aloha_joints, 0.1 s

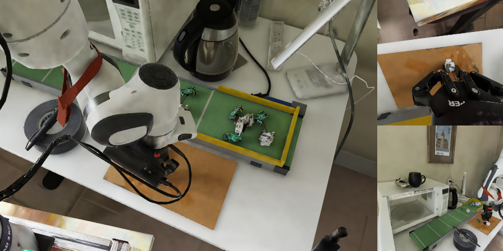R joints -25 15 -14 -154 13 160 -33, 271 -241 28, -11 10 -99, 32 94 6, 32. Camera -52 -413 818, 51 12 -85, 23 -97 0
[-0.430, 0.265, -0.245, -2.683, 0.223, 2.798, -0.579, 0.36]

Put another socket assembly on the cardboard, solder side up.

[-0.454, 0.260, -0.221, -2.699, 0.269, 2.838, -0.608, 0.06]
